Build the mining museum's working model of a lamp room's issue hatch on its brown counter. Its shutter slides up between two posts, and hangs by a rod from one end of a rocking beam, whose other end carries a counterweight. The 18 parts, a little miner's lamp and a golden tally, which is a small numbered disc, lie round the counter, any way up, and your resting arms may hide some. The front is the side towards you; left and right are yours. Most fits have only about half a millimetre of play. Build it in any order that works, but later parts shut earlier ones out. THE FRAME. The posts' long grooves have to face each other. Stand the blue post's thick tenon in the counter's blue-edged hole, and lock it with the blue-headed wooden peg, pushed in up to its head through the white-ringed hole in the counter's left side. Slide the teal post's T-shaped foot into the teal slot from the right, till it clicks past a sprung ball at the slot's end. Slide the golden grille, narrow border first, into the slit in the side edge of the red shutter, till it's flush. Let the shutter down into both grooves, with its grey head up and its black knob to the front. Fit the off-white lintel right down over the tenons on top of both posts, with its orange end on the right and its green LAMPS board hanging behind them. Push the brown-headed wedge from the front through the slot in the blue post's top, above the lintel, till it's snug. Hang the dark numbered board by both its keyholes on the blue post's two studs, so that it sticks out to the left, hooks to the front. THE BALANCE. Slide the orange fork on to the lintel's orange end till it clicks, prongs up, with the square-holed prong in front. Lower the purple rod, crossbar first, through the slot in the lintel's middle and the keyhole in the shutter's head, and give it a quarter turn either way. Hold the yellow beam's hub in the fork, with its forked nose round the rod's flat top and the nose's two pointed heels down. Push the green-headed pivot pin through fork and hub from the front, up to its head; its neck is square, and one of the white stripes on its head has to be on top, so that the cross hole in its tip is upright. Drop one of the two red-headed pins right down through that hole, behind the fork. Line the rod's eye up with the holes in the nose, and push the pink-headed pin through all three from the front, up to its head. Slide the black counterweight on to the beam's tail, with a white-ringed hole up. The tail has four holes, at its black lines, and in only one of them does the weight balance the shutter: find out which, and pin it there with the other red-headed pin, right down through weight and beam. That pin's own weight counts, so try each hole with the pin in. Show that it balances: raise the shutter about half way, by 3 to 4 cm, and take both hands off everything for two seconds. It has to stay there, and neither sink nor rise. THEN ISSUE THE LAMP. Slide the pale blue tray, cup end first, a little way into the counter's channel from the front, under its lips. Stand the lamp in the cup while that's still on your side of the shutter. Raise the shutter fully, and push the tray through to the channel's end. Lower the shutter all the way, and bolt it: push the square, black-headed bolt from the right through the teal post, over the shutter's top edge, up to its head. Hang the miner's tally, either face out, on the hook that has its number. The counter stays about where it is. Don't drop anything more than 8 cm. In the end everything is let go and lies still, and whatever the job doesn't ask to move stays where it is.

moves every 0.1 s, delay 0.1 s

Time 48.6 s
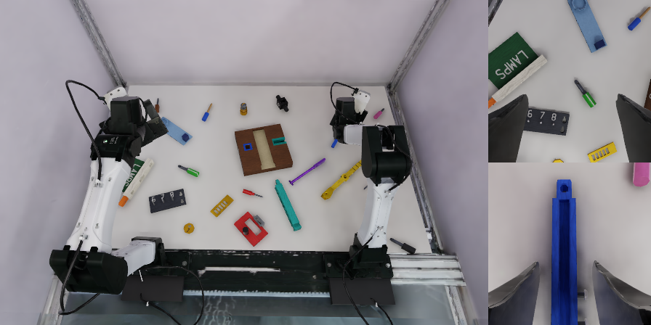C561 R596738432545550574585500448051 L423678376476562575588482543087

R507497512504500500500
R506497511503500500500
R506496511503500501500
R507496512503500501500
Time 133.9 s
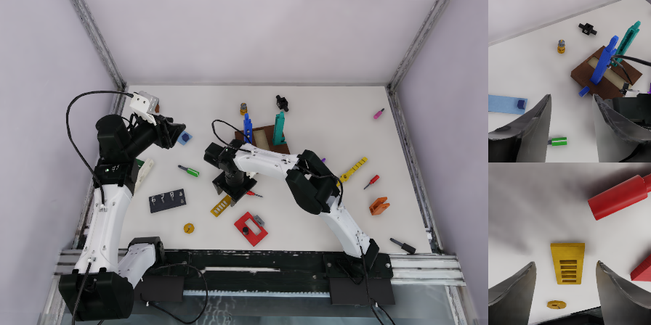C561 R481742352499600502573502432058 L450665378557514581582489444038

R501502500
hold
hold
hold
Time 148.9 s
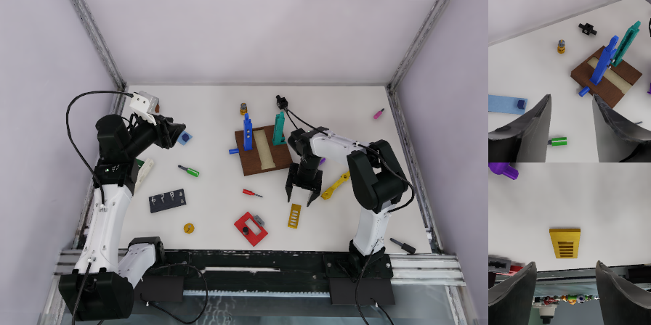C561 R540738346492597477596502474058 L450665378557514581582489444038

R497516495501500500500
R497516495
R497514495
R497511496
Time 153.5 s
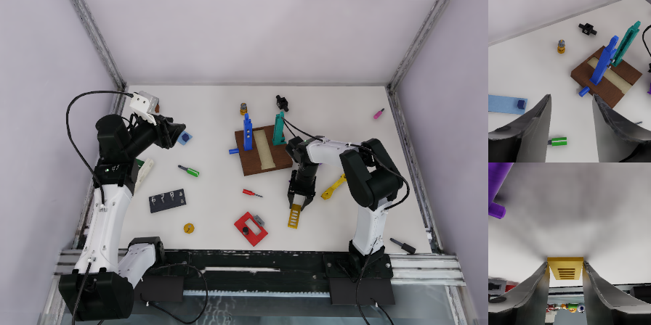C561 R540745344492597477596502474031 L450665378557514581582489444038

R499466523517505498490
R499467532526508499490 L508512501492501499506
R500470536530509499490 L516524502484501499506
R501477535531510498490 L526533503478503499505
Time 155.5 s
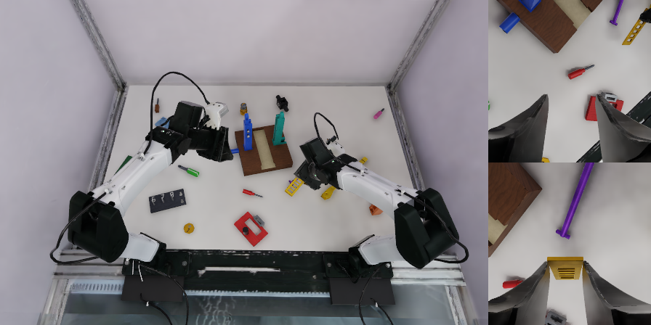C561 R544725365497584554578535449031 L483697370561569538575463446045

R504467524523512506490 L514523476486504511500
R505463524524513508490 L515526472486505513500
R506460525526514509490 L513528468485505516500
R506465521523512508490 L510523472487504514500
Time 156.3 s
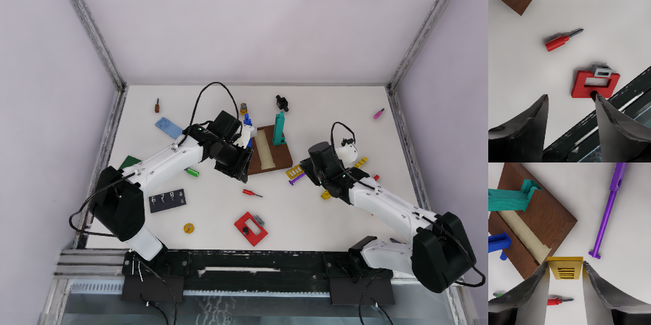C561 R547714371501565576563559449031 L494710356546588513577468444045

R510454517526515512490 L501523462488506520500
R513452514528516514490 L502524457488508523500
R515447513529518516490 L502526453488510525500
R517445512529518518490 L495525452489510527500
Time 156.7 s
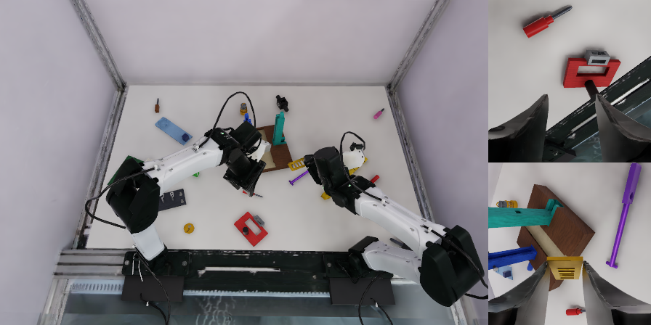C561 R549707372504552585552572453031 L499716347533595501576474440045

R519445510529518519490 L491522454490509528500
R520447507528518519490 L488518456492509528500
R520450505527517519490 L486515459494509527500
R516456505523514516490 L484510467496507522500
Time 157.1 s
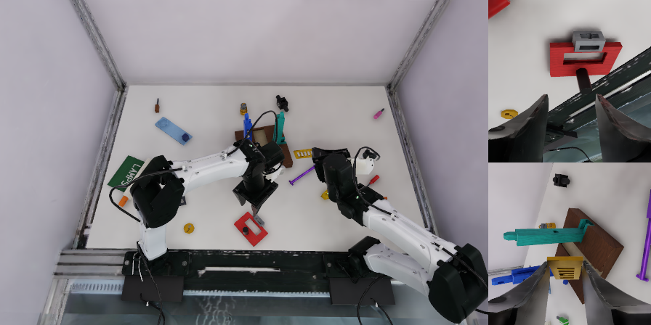C561 R554698373510535593535586464031 L502723336512599491573485433045

R516460503520513515490 L485508472497506519500
R515463502518512513490 L487506478497505516500
R515465500518511513490 L489505480498505515500
R514468499516510512490 L490505481498505514500
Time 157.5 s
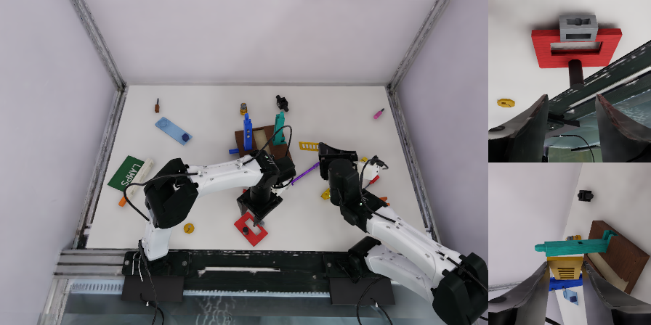C561 R557692373515524596522594473031 L502726329499599489569493428045

R512471500514508510490 L488503483498504512500
R511473499513507509490 L487500487498503510500
R511475497512507508490 L486499491498501509500
R512477496512507508490 L486498493499501508500
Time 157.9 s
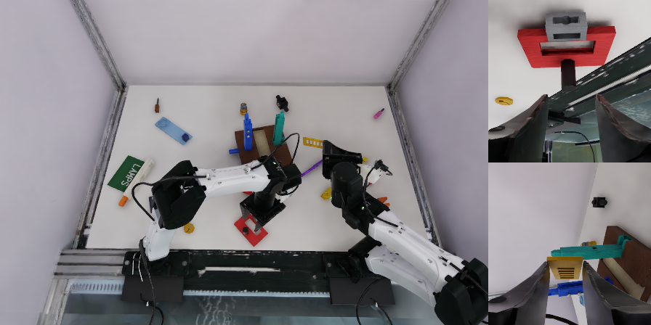C561 R559688372519518597514597479031 L503728326494599488567495426045

R512476495512507509490 L487499493499501508500
R511478497511506508490 L486499492499501508500
R509481498510505506490 L488499493498501507500
R507482500508504505490 L491500494499500505500
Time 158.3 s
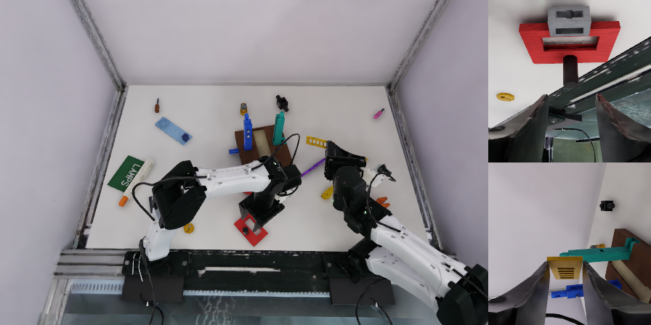C561 R561686370521514597510598483031 L501727325490599488566498425045

R506483500507504504490 L494500497499500503500
R506483500507504504490 L497500499
R505483500507504503490
R505484500507503503490
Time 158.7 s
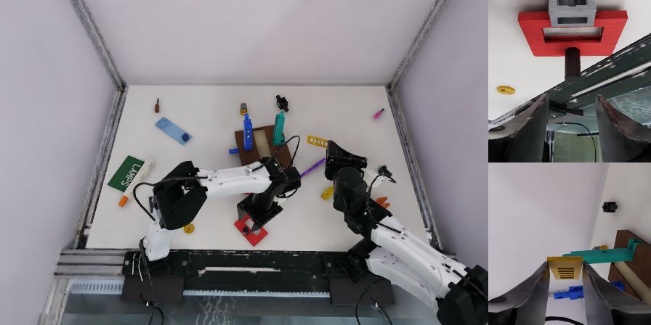C561 R561686370522513597508598485031 L499727324487598488566499425045

R503489500505502502490
R502494500
hold
R500503500
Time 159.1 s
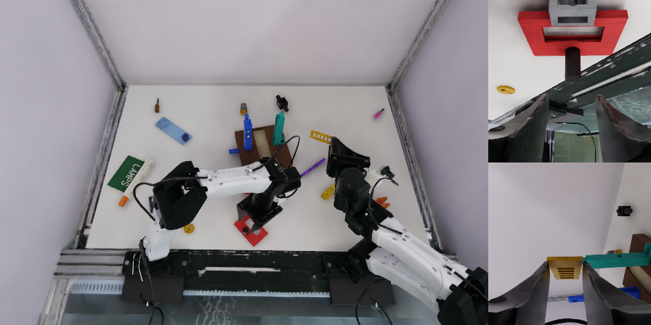C561 R563681370524508597504599491031 L499727324487598487566499425045

R499504500
R499504500
R499502500
R499502500
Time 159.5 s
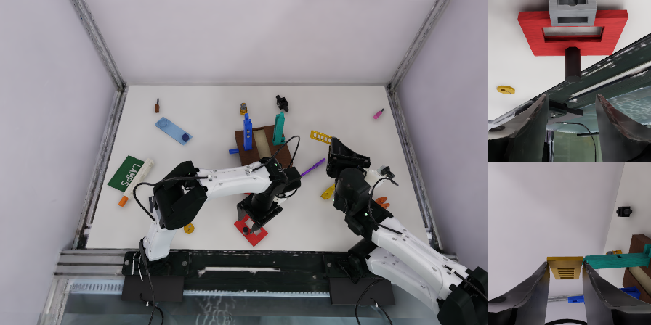C561 R563682370524508597505599491031 L499727324487598487566499425045

R499502500
R499502500
hold
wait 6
L503510501501500498500
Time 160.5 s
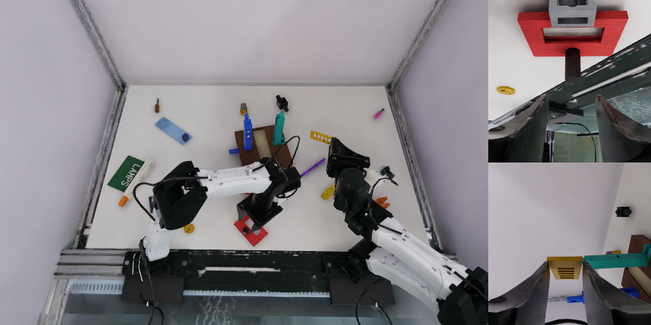C561 R563682370524508597506599491031 L499728324487598488566499425045

L506518502502500496500
L507519502502500496500
L507518501502500497500
L506516500501500497500
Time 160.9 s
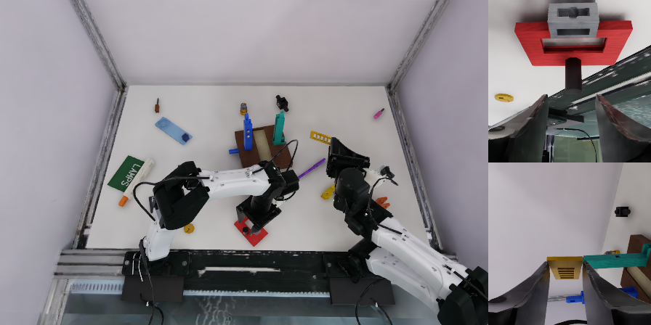C561 R563682370524508597506599490031 L500732324489599489566499425045

L503517498
L501516497
L502512498
L502510498500500500500
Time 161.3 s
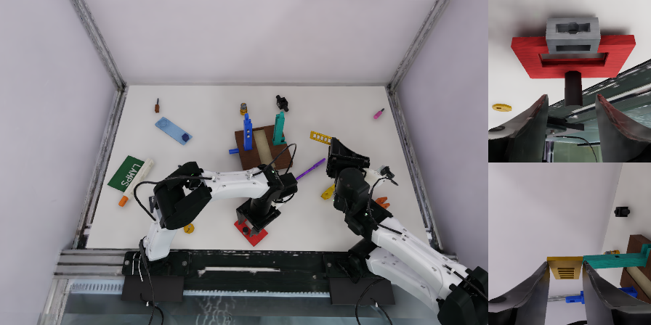C561 R563682370524508597506599490031 L499736324490599489566498425045

L501509497
L499510496500500502500
L498511495
L499508496
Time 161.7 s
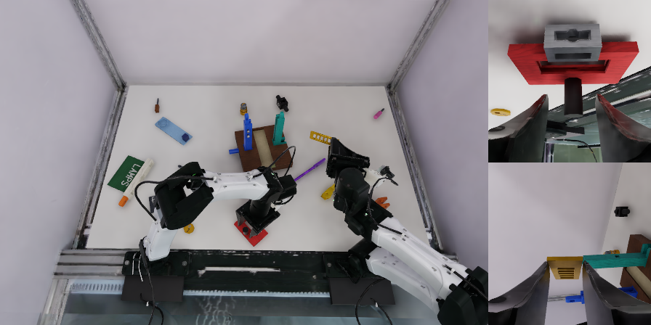C561 R562682370524508597506599490031 L499738324489599489566498425045

L500506497
L501503499
L502502499
L501502499
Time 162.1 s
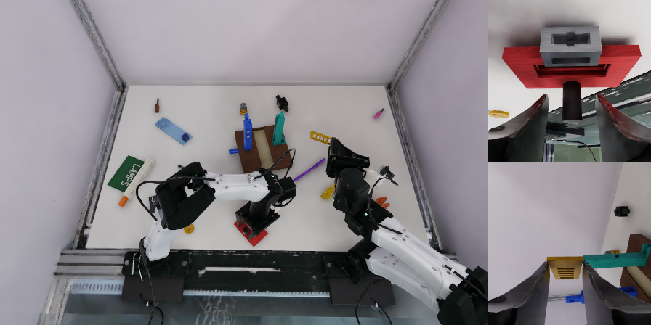C561 R562682370524508597506599490031 L498739323489599489566499425045

L501502499
L501502499
hold
hold
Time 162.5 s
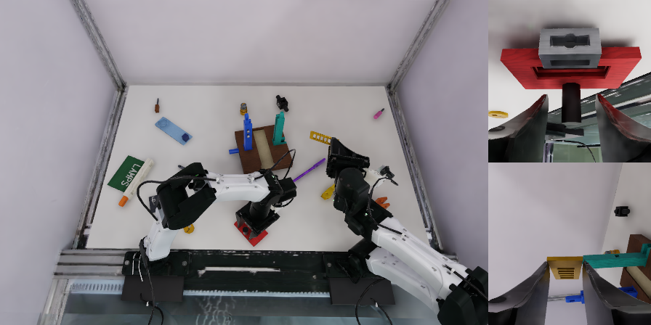C561 R562682370524508597506599490031 L498740323488599488566499425045

hold
hold
hold
L500500500500500500460
L500500500500500500460
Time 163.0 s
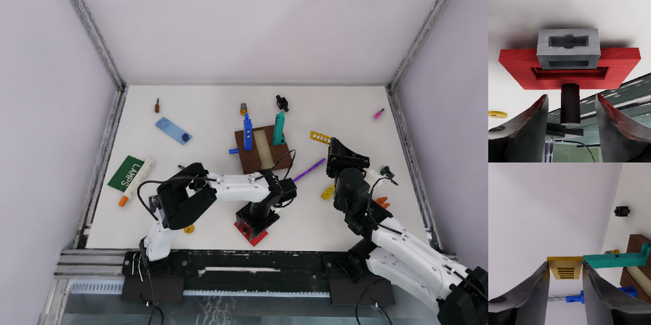C561 R562682370524508597506599490031 L498740323488599488566499425038

L500500500500500500470
L500500500500500500484
L500500500500500500484
L500500500500500500484
R491502498500496501490
R484505496501494501490
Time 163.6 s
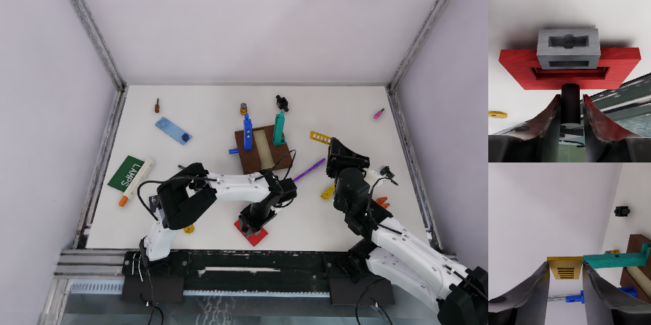C561 R562682370524508597506599490031 L498740323488599488566499425018

R479507495501492502490
R485505497501494502490
R489501498502496502490
R492498498502497503490
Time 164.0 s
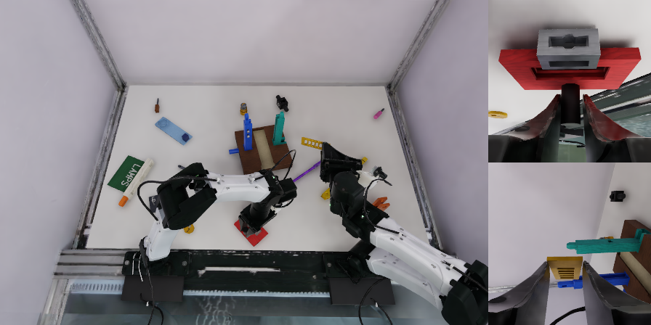C561 R557686369516510598508599489031 L498740323488599488566499425018

R492500497502497502490
R492502497501497502490
R493502497501497502490
R493501497501497502490
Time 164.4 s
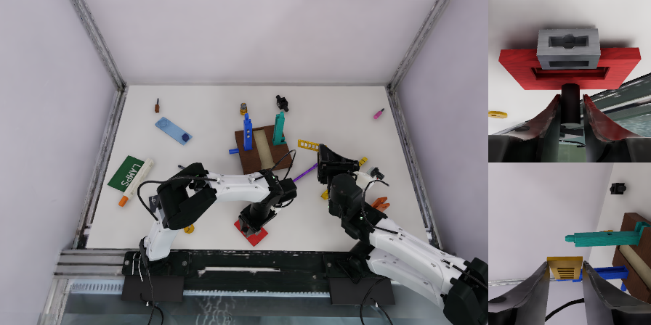C561 R554687368513510599508599489031 L498740323488599488566499425018

R493501498501497502490
R495499499502498502490
R497498500502499502490
R499497500502500503490
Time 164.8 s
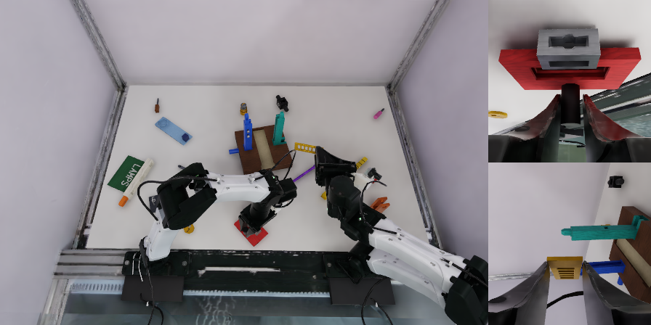C561 R552688367510511599509599488031 L498740323488599488566499425018

R500496500502500502490
R500496500502500502490
R500496500
R500496500
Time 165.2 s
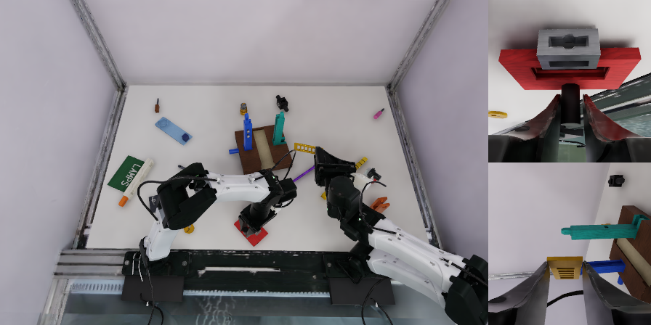C561 R552688367509510599509599489031 L498740323488599488566499425018

R500496500
R500497500
hold
hold
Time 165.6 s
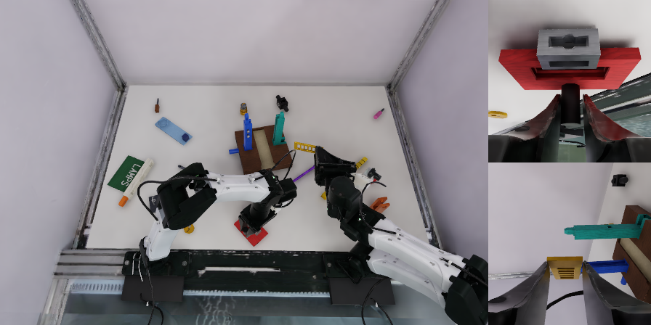C561 R552687367509509599508599490031 L498740323488599488566499425018

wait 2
L500491502501500500490
L500483504503500501490
L507475516508499495490
L515467526513498490490
L520469534519496485490
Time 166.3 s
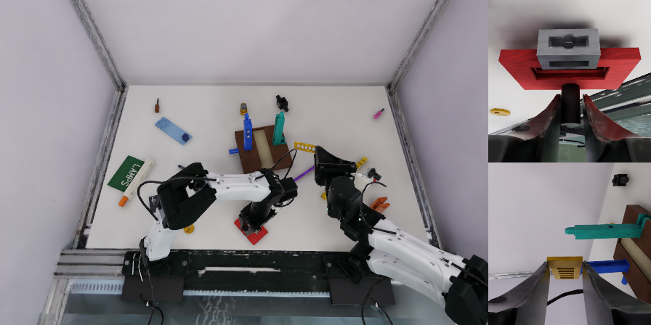C561 R552687367509509599508599490031 L499739324488599491566502425018

L523471541523495481490
L525474546526494478490
L523477548526493478490
L520479548526491479490
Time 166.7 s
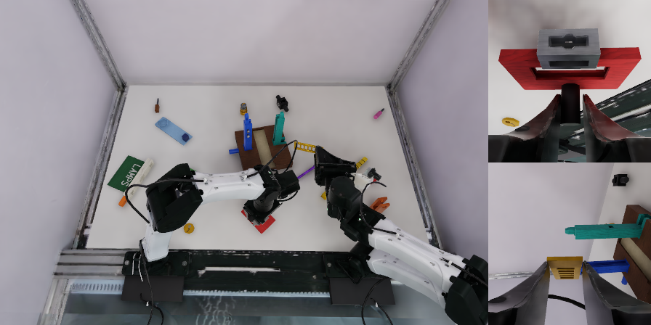C561 R552687367509509599508599490031 L504733332502600509567505426018

L520477550526490479490
L522473551527489478490
L522469551527489477490
L520465551528488476490
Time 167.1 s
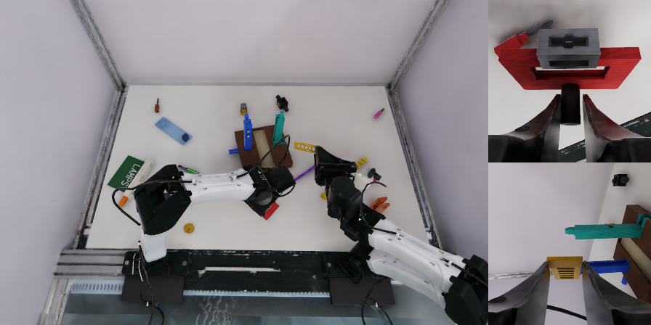C561 R552687367509509599508599490031 L508731342514595529573510432018

L519463551528487475490
L516460550528486475490
L516457550528485474490
L512455549527484473490
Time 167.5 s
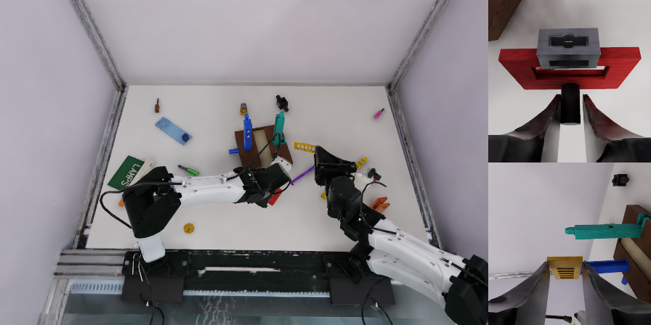C561 R552687367509509599508599490031 L511727352526582551581511442018

L509453548527484473490
L505450546527483472490
L503448544527483472490
L499446541527482471490
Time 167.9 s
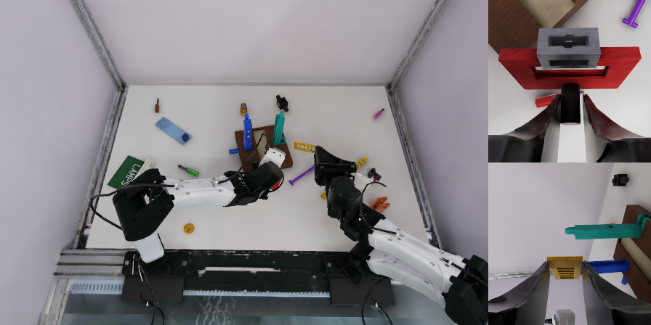C561 R552687367509509599508599490031 L511723360531568566587507452018

L496443539526482471490
L494448533522484474490
L494452527519487478490
L494458522515489481490
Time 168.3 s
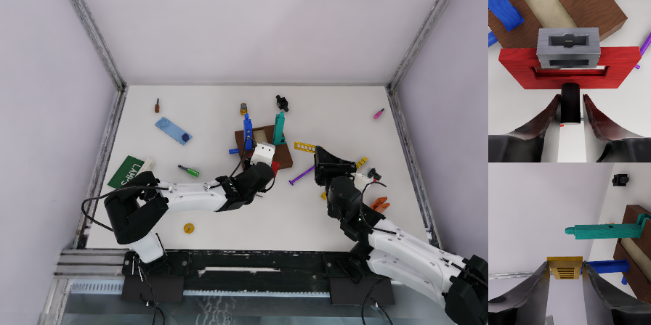C561 R552687367509509599508599490031 L509718366532551580593500463018

L493463518513491484490
L492466516512492485490
L494468515510493487490
L496469513509494488490
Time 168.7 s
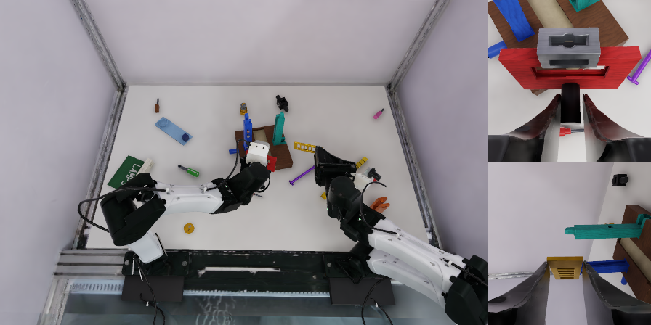C561 R552687367509509599508599490031 L508716368531544584595496468018

L498469513508495489490
L498471512508495490490
L498472511507496490490
L498472511507496491490
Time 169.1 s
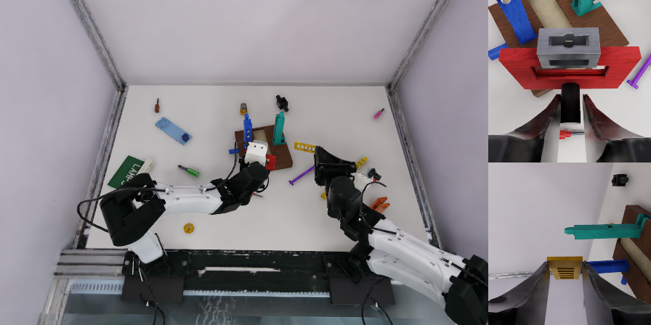C561 R552687367509509599508599490031 L507714369530542586595494469018

L498475510506496491490
L499482507505497494490
L501492503502499497490
hold
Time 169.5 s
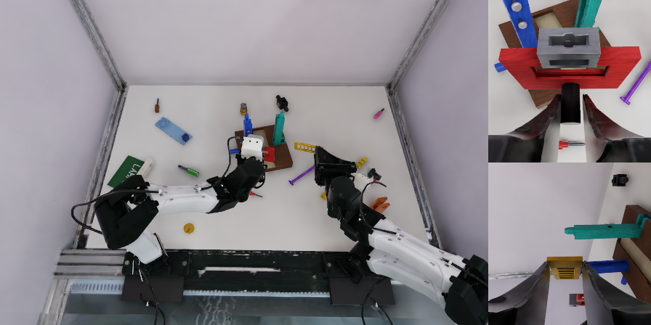C561 R552687367509509599508599490031 L507707372530534589595488472018

L501503499
L501503499
L501503499
L501503499
L501503499
L501503499
L501503499
L501503499
L501503499
L501503499
L501502499
L501502500
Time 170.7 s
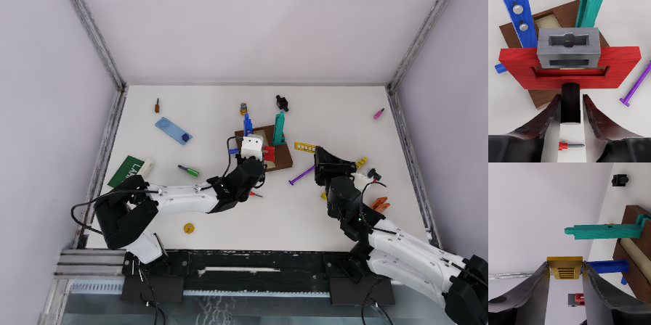C561 R552687367509509599508599490031 L507708371530534589595489472018

hold
hold
hold
hold
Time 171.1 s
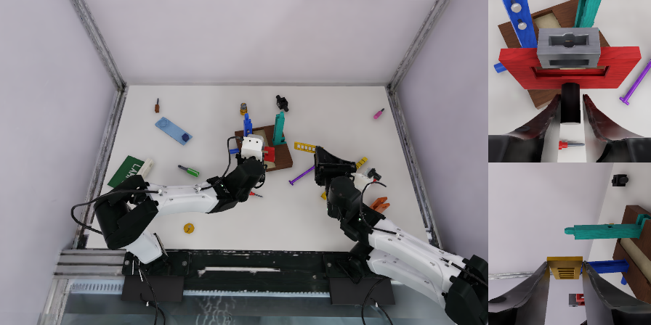C561 R552687367509509599508599490031 L507708371530535589595489472018

R494499500503499504490
R489499501506498507490
R484509499504497506490
R486520498502497504490
R489525496500498501490
R493522496500498501490
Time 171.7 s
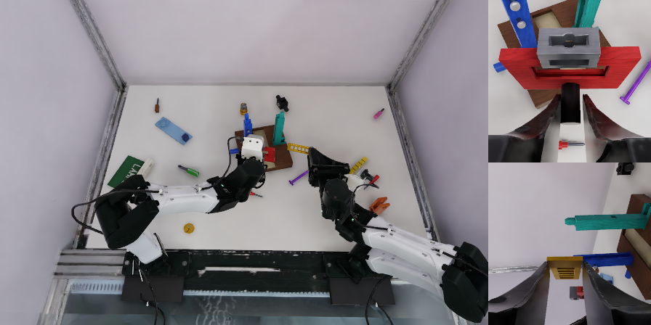C561 R547690367505507600505600492031 L507708371530535589595489472018

R496514497
R496512498500499501490
R495511499
R493512499499499499490
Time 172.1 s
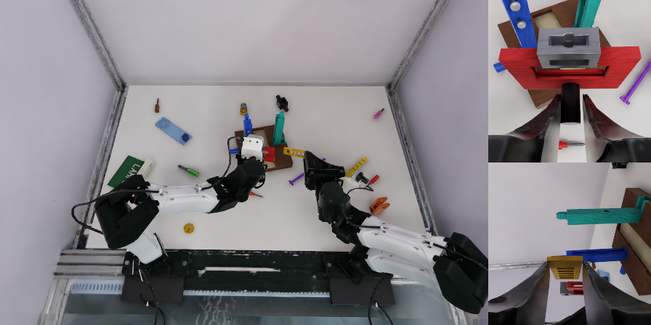C561 R545693366504508600505600492031 L507708371530535589595489472018

R494512500498499498490
R495510500
R494509500499500499490
R494507500
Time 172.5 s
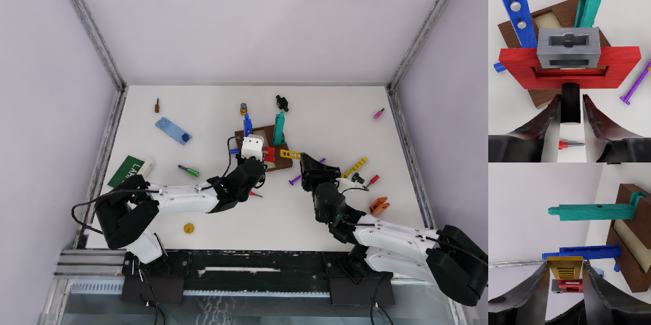C561 R542696366503510599507599490031 L507708371530535589595489472018

R496504500
hold
R501498501
hold
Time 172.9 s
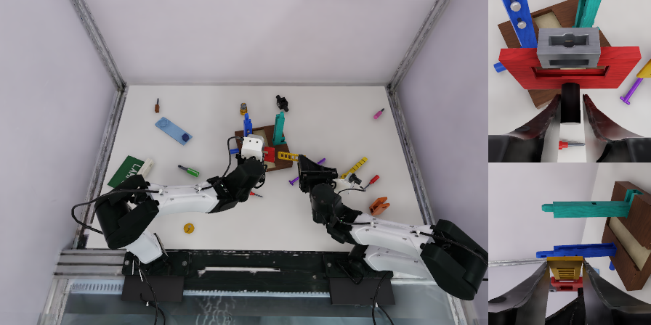C561 R541698366503510599509599489031 L507708371530535589595489472018

hold
hold
hold
hold
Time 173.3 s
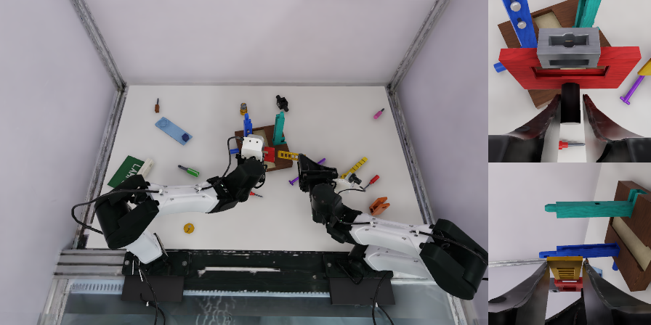C561 R541697367503509600507599490031 L507708371530535589595489472018

R501502499
R501502499
R501503499
R501503499
R501503499
R501503499
R501503499
R501502499
R500502500
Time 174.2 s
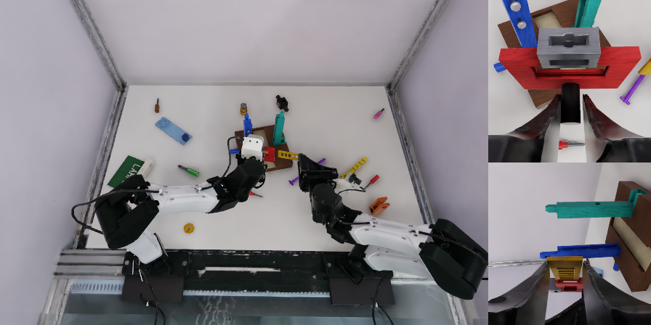C561 R541697367503509600507599491031 L507708371530535589595489472018

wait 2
R498501500
R496501501499501501490
R494502502
R491502502
R491499503
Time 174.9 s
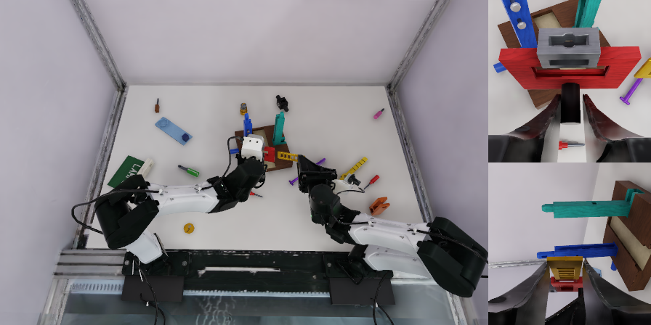C561 R541699366503511599507599489031 L507708371530535589595489472018

R491494503
R491489504502500502490
R491487505503500503490
R491486505503500503490
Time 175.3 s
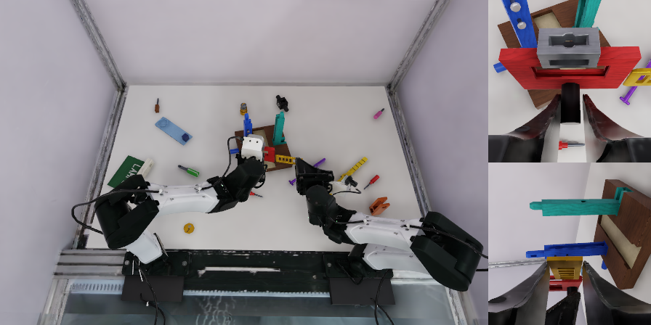C561 R539702366504513599510599487031 L507708371530535589595489472018

R492486505503500503490
R493485504503500504490
R494484504503500504490
R494484504503500504490
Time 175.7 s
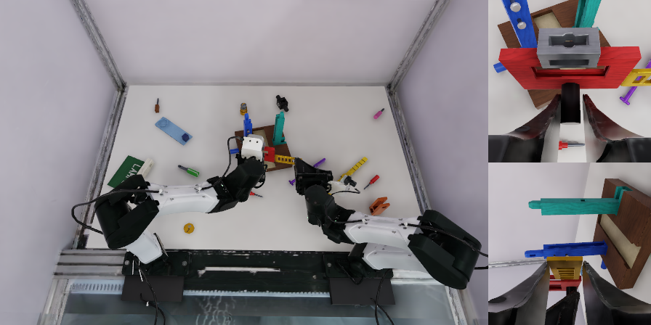C561 R539703366504513599510599487031 L507708371530535589595489472018

R494484504503500504490
R495486504503500503490
R496492502
R497496501
